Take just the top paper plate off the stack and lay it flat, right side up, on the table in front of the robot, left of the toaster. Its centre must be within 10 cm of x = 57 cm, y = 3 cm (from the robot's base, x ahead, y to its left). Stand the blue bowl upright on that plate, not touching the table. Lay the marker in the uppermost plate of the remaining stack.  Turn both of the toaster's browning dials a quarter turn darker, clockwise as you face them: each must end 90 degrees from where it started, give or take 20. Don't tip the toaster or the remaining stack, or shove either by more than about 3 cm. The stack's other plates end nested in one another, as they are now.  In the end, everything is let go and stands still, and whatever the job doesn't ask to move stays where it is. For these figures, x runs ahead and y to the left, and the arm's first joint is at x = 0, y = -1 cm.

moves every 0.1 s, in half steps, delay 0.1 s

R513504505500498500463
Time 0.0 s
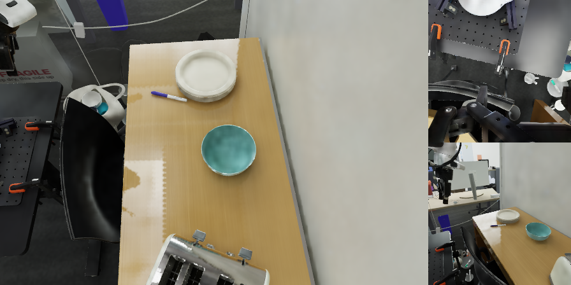C562 R371653393473596489473503596089e285553350

R525508509502496499463
R561518522503492497466
R593524535504488494477
R625532545506482493487
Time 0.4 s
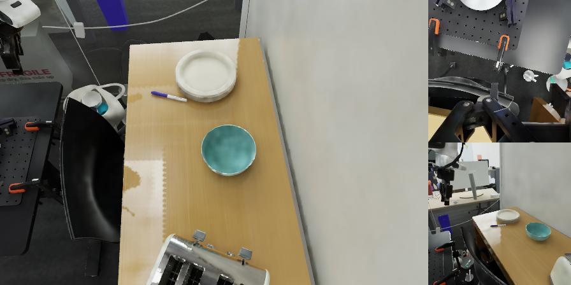C562 R374655394475596491472502596059e288552351

R648538553504478494500
R662544556505478496500
R669548557505478496500
R672550558505476496500
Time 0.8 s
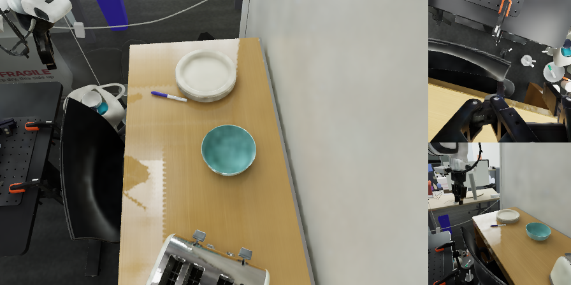C562 R392660402482598492464501593052e305547357

R672550558507476495500
R673550560507476495500
R673548560507476495500
R673548560506476493500
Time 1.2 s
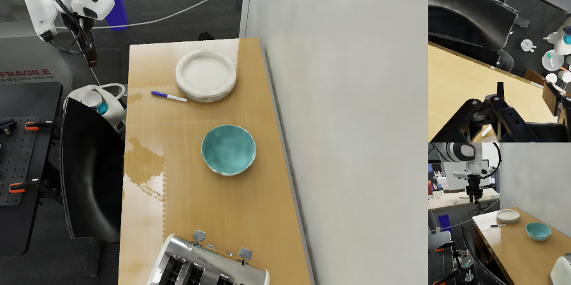C562 R415667410487599494454499589052e329547364

R674548559508476492500
R674550559508476492500
R676550558508476492500
R676550558508478492500
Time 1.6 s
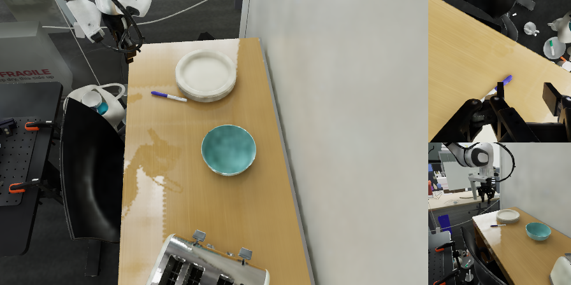C562 R437673419491600497445498583052e349553369

R678552558507478491500
R678552558507476491500
R678552558507476491500
R681552559507476491500
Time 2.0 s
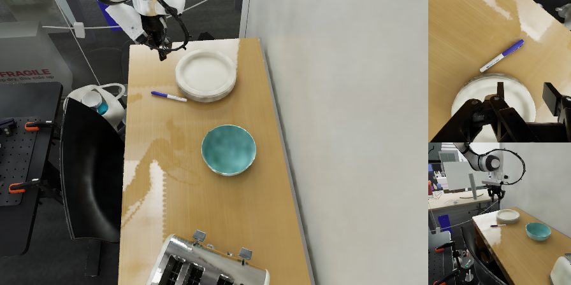C562 R459680428496600500436497577052e367564374

R679554560507476491500
R666550554505478491500
R653548551503480492500
R621538540502484495500
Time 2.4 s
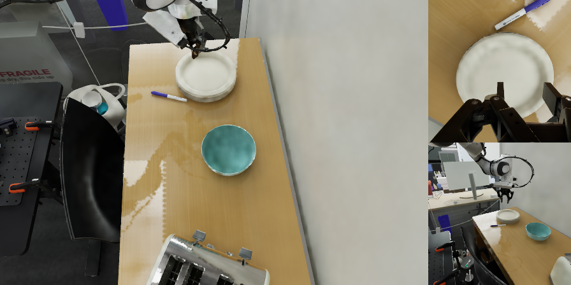C562 R482686435501600505429497570052e381580378

R594528532500486496500
R562516519499490498500
R539506510497492499500
R523500503496494500500
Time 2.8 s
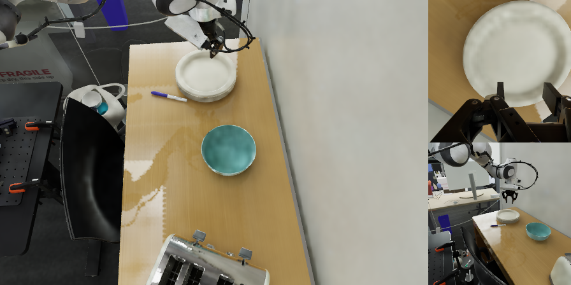C562 R494691440503600508425497566052e389594382

R513496501496496500500
R508496499496496500500
R505498496496496500500
R505500496
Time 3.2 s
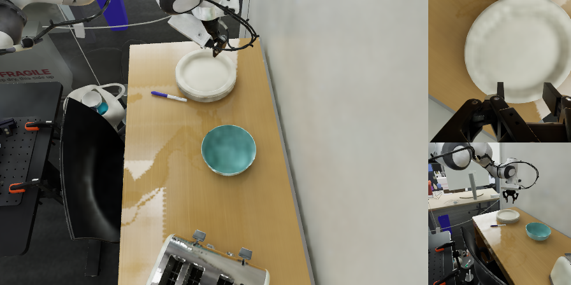C562 R496690441503600508425498566052e390597382

R502502495
R503502497
R501502497
hold
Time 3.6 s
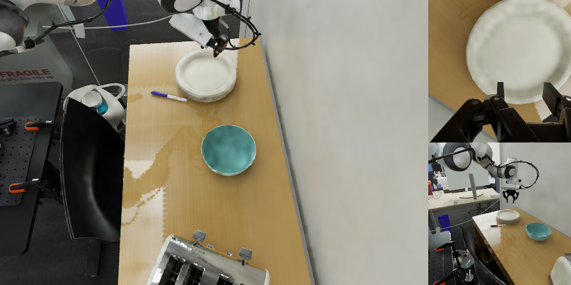C562 R497691441503600507424498565052e390598383

hold
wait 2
R506510493504500498500
R513520490507500495500
R528544479513500490500
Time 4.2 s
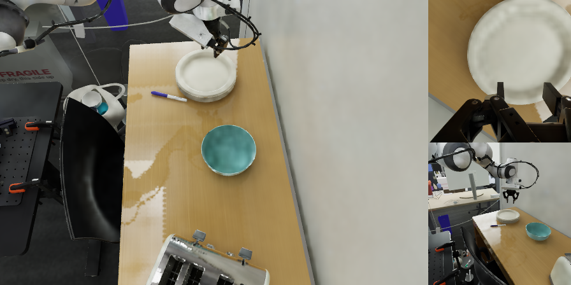C562 R497691440504600506424499564052e390598383

R541564474520500485500
R540570472522502484500
R538576471524502485500
R536572476526502485500
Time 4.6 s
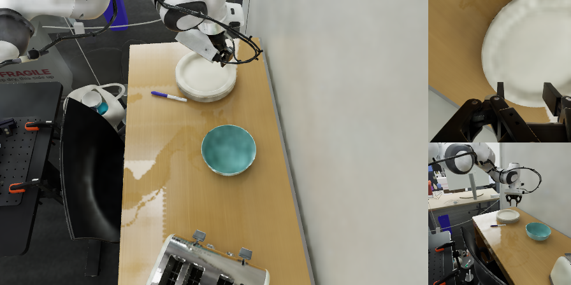C562 R504699436511599511423501564052e392601380

R532564484528500484500
R519544494523500488500
R513538499520502492500
R508532503518502492500
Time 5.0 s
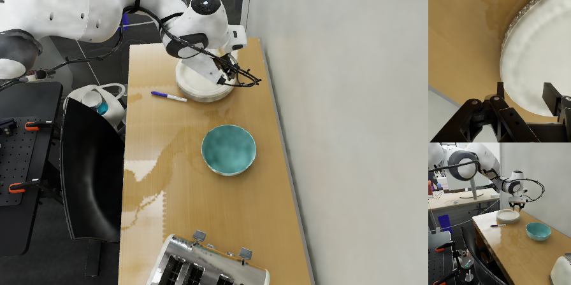C562 R509709431517597519423501564052e395606376

R507528506517502493500
R505526507517502495500
R502524506514502496500
R501520508512502497500
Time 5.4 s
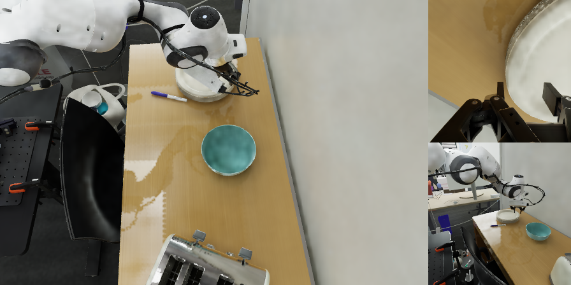C562 R511714430520596522423501564052e396609374

R499516509512502497500
R499514513512502497500
R501508513512502497500
R500508511510502498500
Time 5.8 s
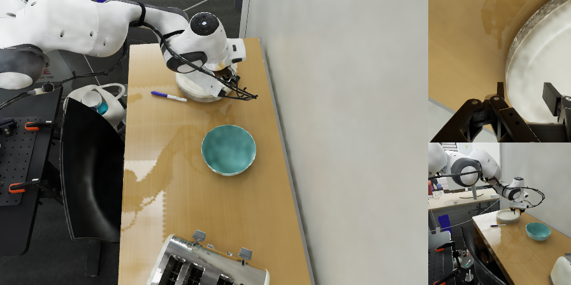C562 R510718430520595523423501564052e396610374

R502506510510502498500
R504504509510504498500
R505500511510504498500
R505498511510504498500
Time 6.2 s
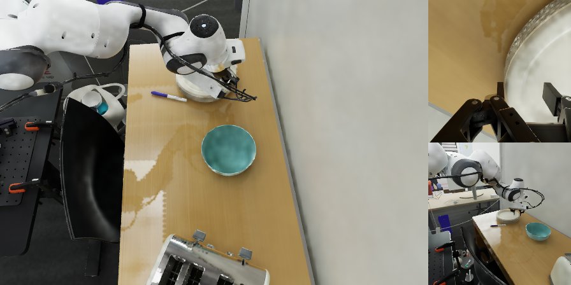C562 R510719430519595523423501563052e397611374

R506496510510504498500
R506496510512504497500
R506496510510504498500
R503498507507502497500
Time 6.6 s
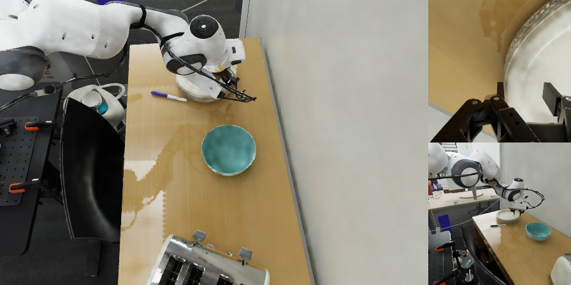C562 R510719430520595524423500564052e397611374

R502498504
hold
R496500502
R496500500
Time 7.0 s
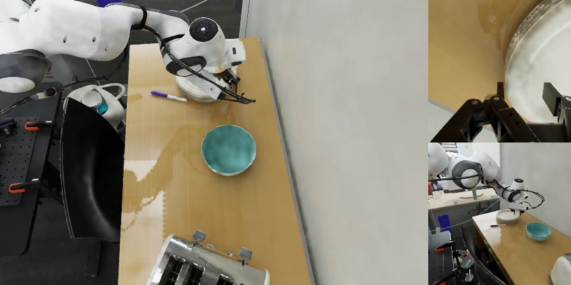C562 R511719431521594527424499565052e397612373

R496500500
R495500498
R495500498
R495500498
R497498497
R497496497
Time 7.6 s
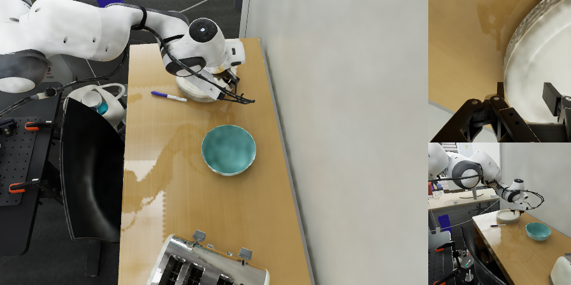C562 R511719431521594527424499564052e397612373

R499496498500500500465
R497496499500500500465
R497496499500500500468
R497496499501500502479
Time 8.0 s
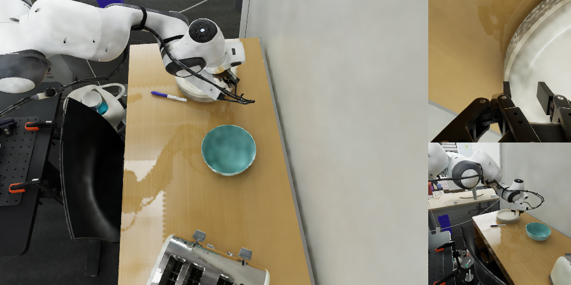C562 R511719431521594527424499565033e397612373

R497496499501500502489
hold
hold
hold
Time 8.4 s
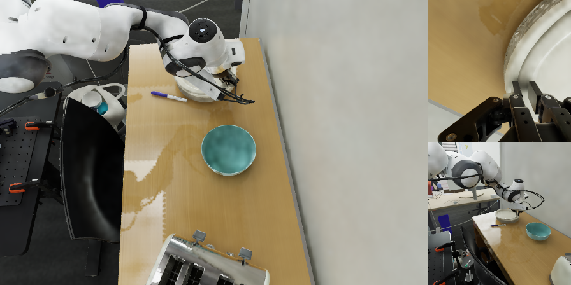C562 R511719431521594527424499565017e397611373

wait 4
R497490499
R497480499
R487464510492502497500
R474452520484502494500
R442458542467506483513
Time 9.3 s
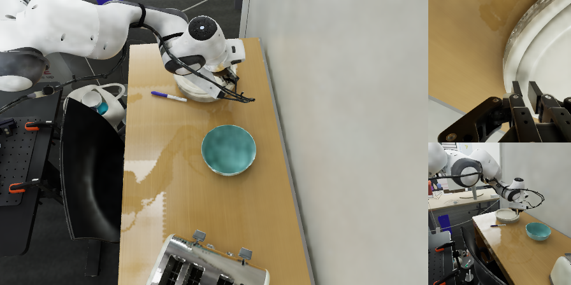C562 R510716432521594527423499564017e396609374

R419466560452512473513
R398476577441514464510
R387478588437516459500
R386476589438516456500
